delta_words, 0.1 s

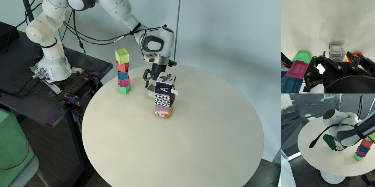R 61 1080 1107, -20 93 -32, 85 0 -53, 88. Camera 1115, -1 71 71, 100 1 0

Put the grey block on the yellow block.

R left 1 down 4 tipaway 1 close 40
